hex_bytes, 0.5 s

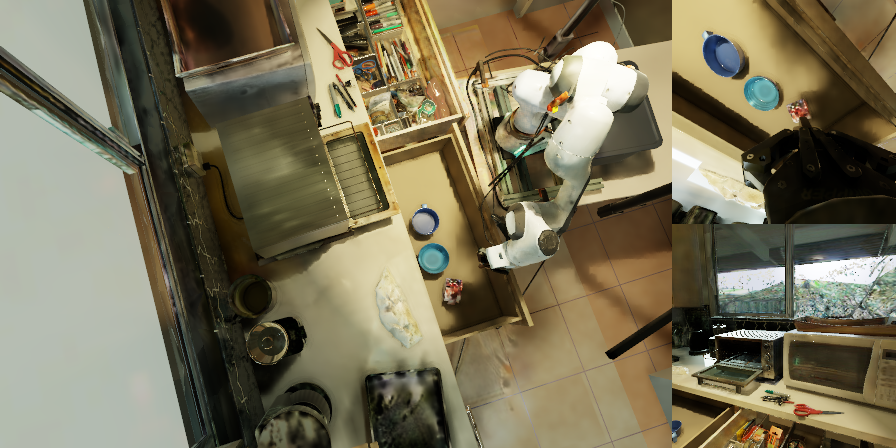R 502 1510 134, -21 97 -9, 81 12 -58, 1. Camera 1773, 0 98 18, 100 0 0

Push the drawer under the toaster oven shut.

B108F774591A7ECA47FFD
